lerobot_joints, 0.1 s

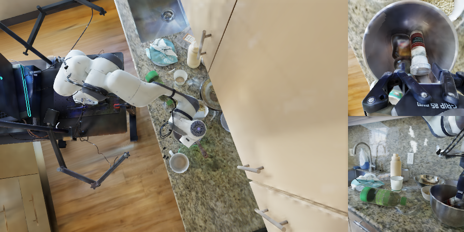R joints -26 39 -8 -82 8 119 56, 612 -376 129, 0 5 -100, 100 -5 -1, 63. Camera 505 -485 1372, 1 18 -98, 99 -12 -1
{"j1.pos": -26.3, "j2.pos": 39.2, "j3.pos": -7.7, "j4.pos": -81.6, "j5.pos": 7.7, "j6.pos": 119.3, "j7.pos": 56.4, "grip.pos": 69}

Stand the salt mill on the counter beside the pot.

{"j1.pos": -25.3, "j2.pos": 41.2, "j3.pos": -8.6, "j4.pos": -81.4, "j5.pos": 6.4, "j6.pos": 122.5, "j7.pos": 57.9, "grip.pos": 69}
